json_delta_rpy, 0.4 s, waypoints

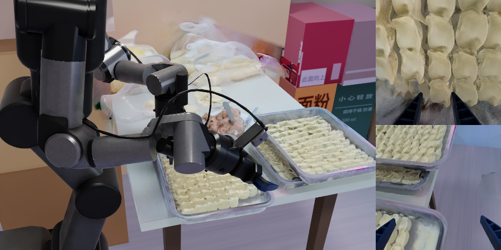R 427 -319 153, 77 21 -60, 23 -97 -5, 101. L 246 -25 42, 1 -1 -100, 1 -100 1, 33. Camera 27 -1058 769, 23 84 -50, 96 -26 0

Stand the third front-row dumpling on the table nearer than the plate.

{"left": {"position": {"x": -0.3, "y": -1.5, "z": -10.7}, "rotation": {"roll": 0.6, "pitch": 0.8, "yaw": -0.5}, "grip": 0.34}}
